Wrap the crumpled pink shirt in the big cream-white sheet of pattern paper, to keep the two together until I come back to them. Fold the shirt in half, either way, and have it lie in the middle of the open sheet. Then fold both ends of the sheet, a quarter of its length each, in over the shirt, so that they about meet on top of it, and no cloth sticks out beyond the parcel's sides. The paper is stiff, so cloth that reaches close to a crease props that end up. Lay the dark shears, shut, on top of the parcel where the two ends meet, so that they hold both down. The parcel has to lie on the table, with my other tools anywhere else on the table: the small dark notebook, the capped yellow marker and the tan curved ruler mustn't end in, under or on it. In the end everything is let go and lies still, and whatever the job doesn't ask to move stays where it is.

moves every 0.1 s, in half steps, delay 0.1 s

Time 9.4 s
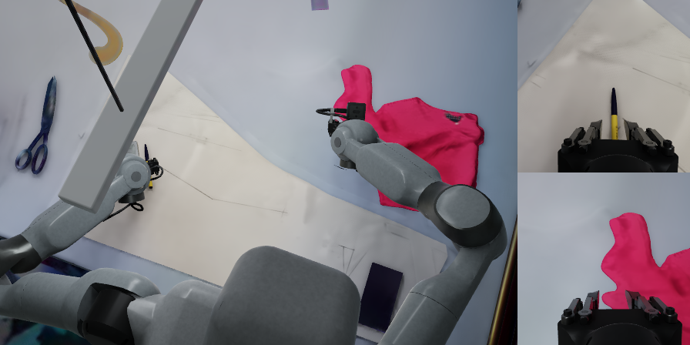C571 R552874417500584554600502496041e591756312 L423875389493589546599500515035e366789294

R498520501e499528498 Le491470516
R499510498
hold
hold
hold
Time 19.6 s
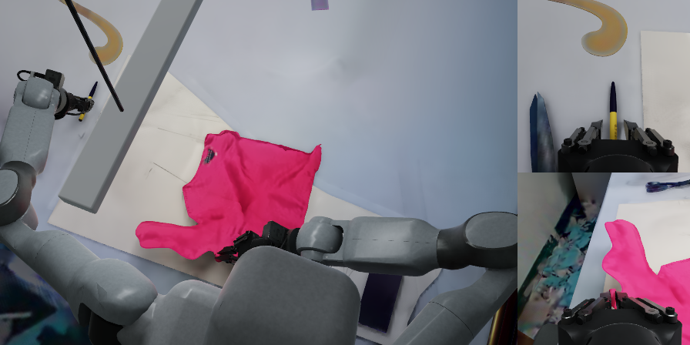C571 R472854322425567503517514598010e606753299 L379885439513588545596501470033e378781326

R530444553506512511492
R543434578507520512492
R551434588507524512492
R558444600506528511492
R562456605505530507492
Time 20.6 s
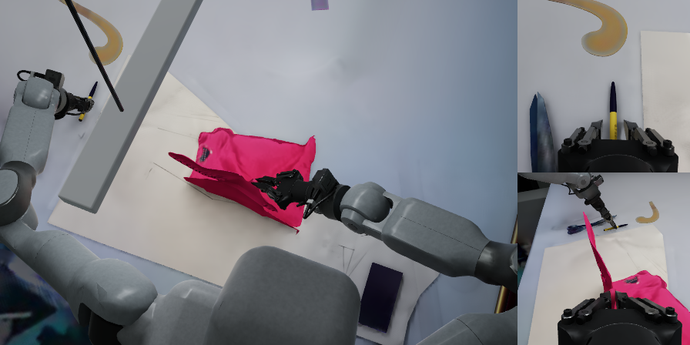C571 R496836367428557539554512583009e615750287 L379885439513588545596501470033e378781326

R559554598492526490492
R551570588491524486492
R548584578487524483492
R537594567487520481492
R534600562487516481492
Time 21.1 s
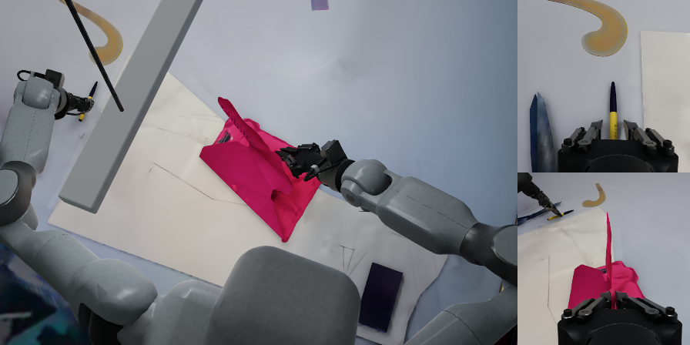C571 R510853390445569548572510568009e609754296 L379885439513588545596501470033e378781326

R525602546487512481492
R520602537488510479492
R510596522487506481492
R503592509487504483492
R499574496490502489492
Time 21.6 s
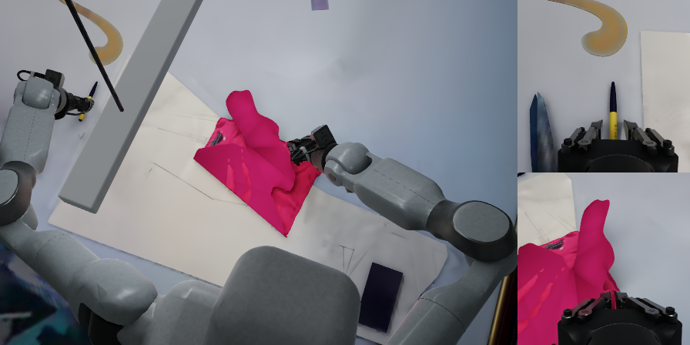C571 R516875400461581545579504561009e598761307 L379885439513588545596501470033e378781326

R499550498493502492492
R502526499
R501512497
R503506497
R503506497
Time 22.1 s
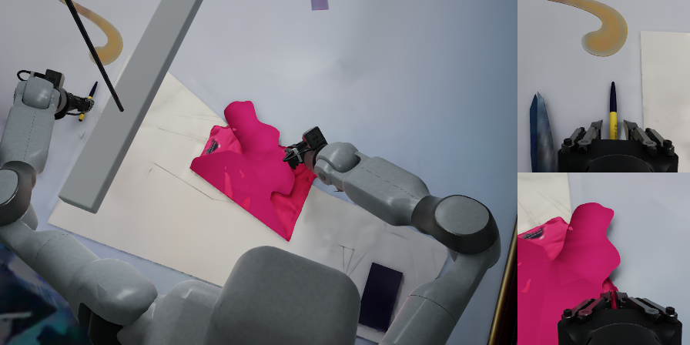C571 R516880400464583543579503561009e593764310 L379885439513588545596501470033e378781326

R503506497
R503506497
R503506497
R503504497
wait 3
R494502489500498500492
R487502477500496500492
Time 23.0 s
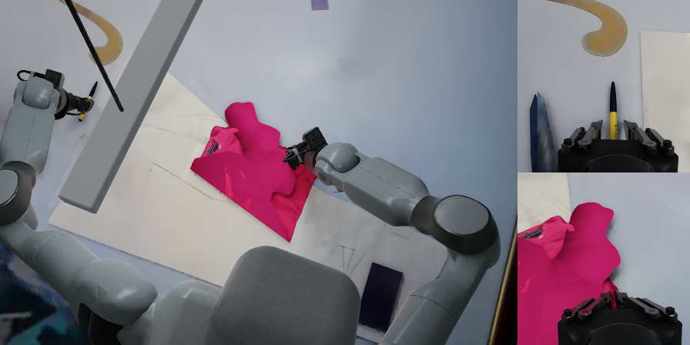C571 R516881399465583542579503561009e593764309 L379885439513588545596501470033e378781326

R476502458500494500492
R467502446501492502492
R463500439501490502492
R466502438500490500492
R465502438500492500492
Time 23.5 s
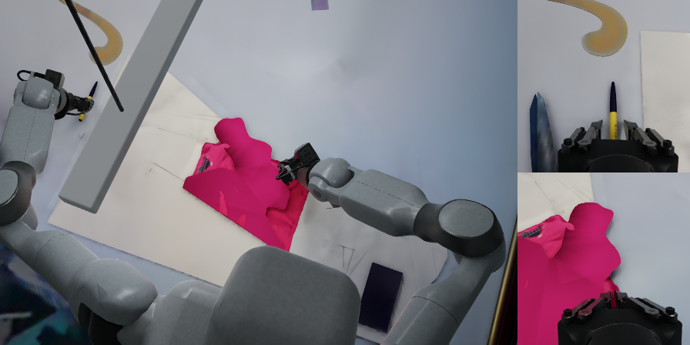C571 R509882386462583540575502566009e595764308 L379885439513588545596501470033e378781326

R465500440500492500492
R463500439499490503492
R463502439499490503492
R473502450500494500492
R477502461500496500492
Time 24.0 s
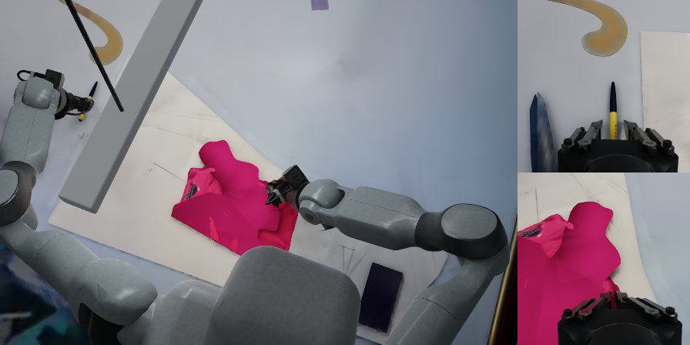C571 R501883372460584538571502571009e596765307 L379885439513588545596501470033e378781326

R487500481
R493498494
hold
hold
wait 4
R500500500500500500532
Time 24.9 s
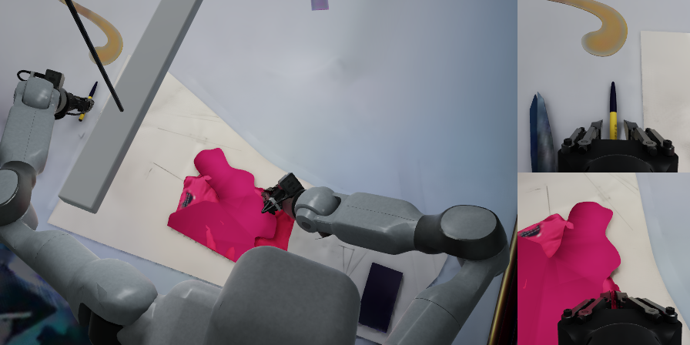C571 R500883370459583537570503571009e596765307 L379885439513588545596501470033e378781326

R500500500500500500532
R500500500500500500526
R500500500500500500508
hold
hold
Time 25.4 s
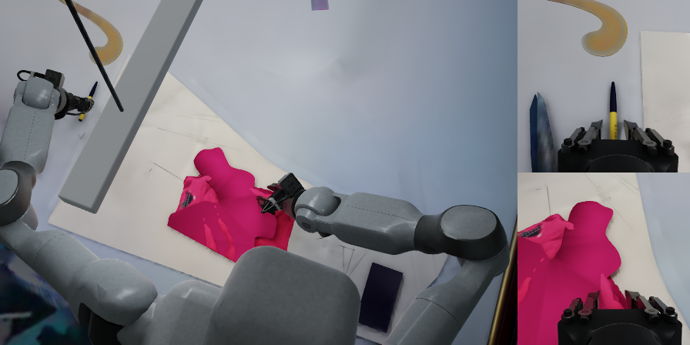C571 R499883370459583537570503571040e597765307 L379885439513588545596501470033e378781326

hold
hold
R500488500 L500488500
R500478500 L500474500
R506454500 L500448496
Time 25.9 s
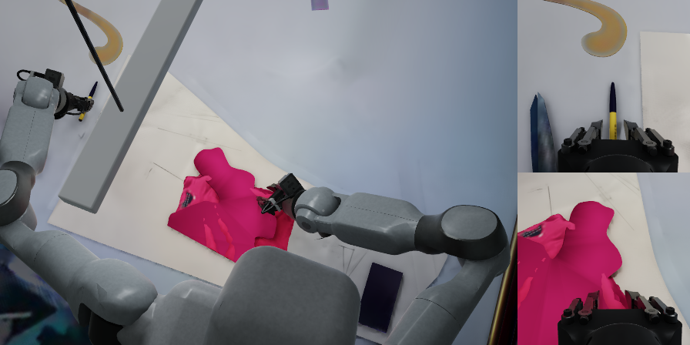C571 R499880369459584537570503571040e598761306 L378881439513589545596501471033e374777323

R509436497 L501428491
R532448478499476496540 L497440456499502498507
R552470455497454491540 L494464419499504498507
R583492448495450487539 L487492383496508501505
R585496441495448487520e513418483 L489502372496508501500
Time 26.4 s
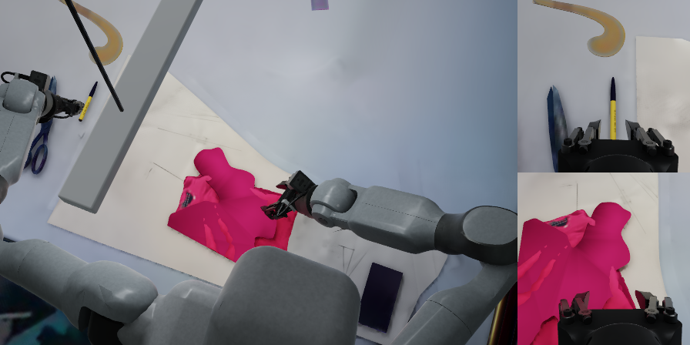C571 R508872357454587519543503590084e603749302 L374869422514588545595500469039e365761312

R589500442496448484508e507424485 L488508364494508502500
R590500443498446484500 L489512359492508503500
R586500443499446485500 L487510360494506502500
R587502442500446483500 L487510360494506500500
R585500441503446484500 L484510359492506501500
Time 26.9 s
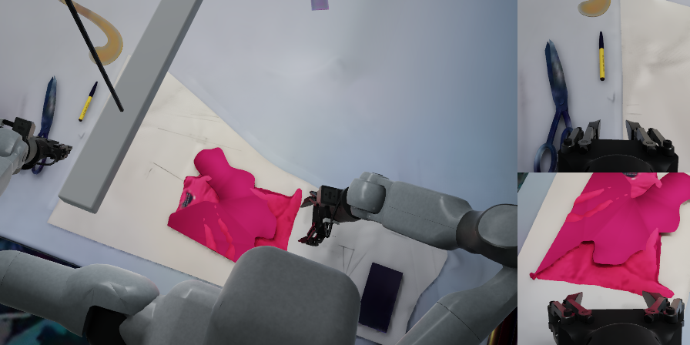C571 R529872340462592495492502600089e605734298 L370870389515589542594501465039e360738300

R582498438501446485500 L483508361494506500500
R580500432503446486500 L486516375494504500500e515436494
R579500437506446487500e510468475 L486524388494502502500e515456505
R577500431506446487500 L495530434
R576498434506446487500 L498534471
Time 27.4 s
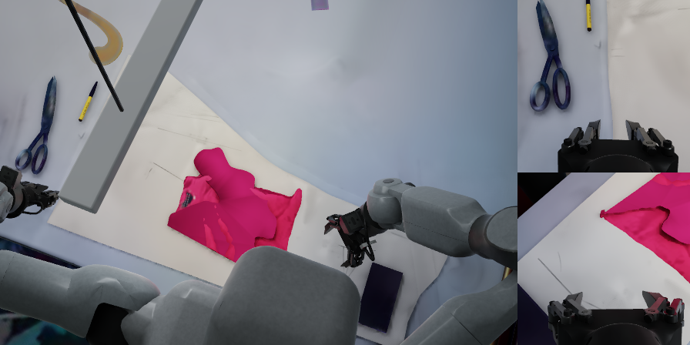C571 R549873323479597484444501583089e606725293 L366874365516591540593501462039e362726297

R575498432509446488500 L504520499
R576498434509446490500 L497508499
R574498430510448492500 L495502498
R575500432510448492500e532482441 L497502497
R563508439508456493500e533494450 L497502497
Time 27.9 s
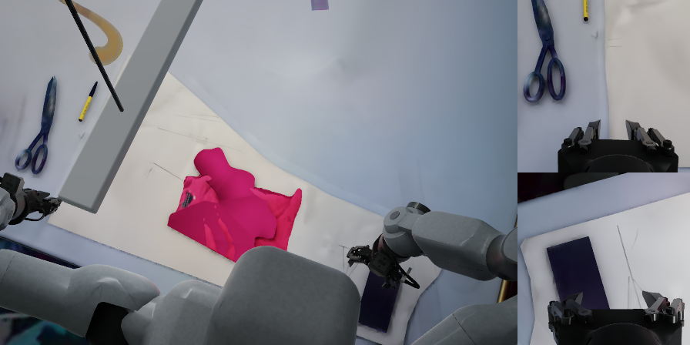C571 R568874307496599487410502544089e609719285 L367876365516590540593500462039e362728298

R550516450507464495500
R525522470504482499500
R506524487
R499516498
R500508500
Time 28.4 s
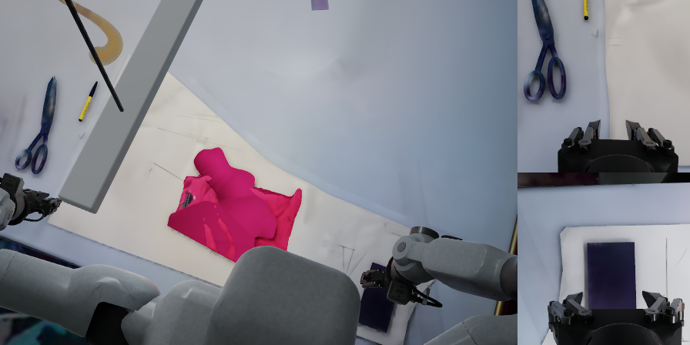C571 R573878301498599489406502534089e612720281 L367876365516591539593500462039e362728298

R501502504
hold
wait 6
R500508500
R500518500
R499530496
